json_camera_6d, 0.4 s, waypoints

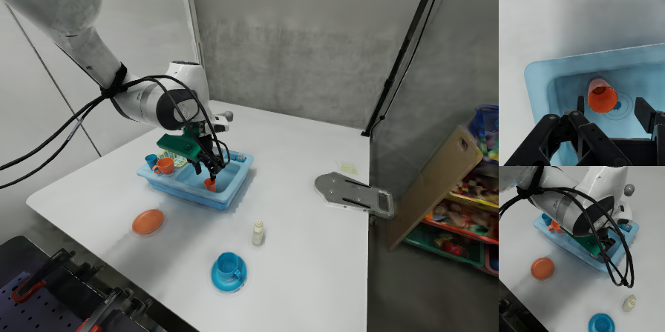R -149 31 648, -1 78 62, -87 -32 38, 61. Camera 564, 0 -78 -63
{"arm": {"position": [-0.149, 0.031, 0.648], "rotation": [-0.494, 0.535, -0.685, -0.869, -0.315, 0.381], "gripper": 0.061}}

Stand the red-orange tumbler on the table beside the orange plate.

{"arm": {"position": [-0.141, 0.036, 0.663], "rotation": [-0.442, 0.567, -0.695, -0.897, -0.281, 0.341], "gripper": 0.060}}
